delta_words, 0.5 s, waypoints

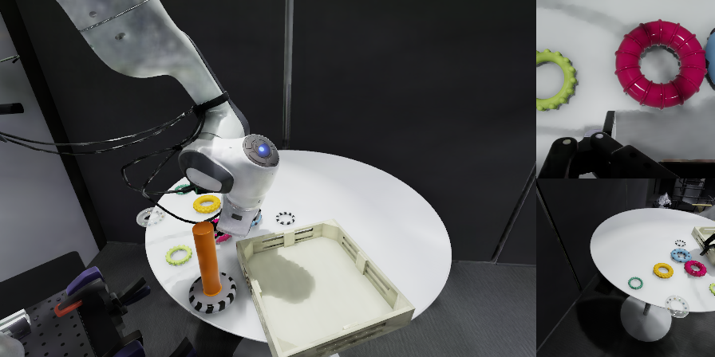R -110 498 573, -28 88 38, 80 0 60, 88. Camera 536, 0 49 87, 100 0 0

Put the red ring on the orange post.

R left 4 down 26 away 16 tipaway 0
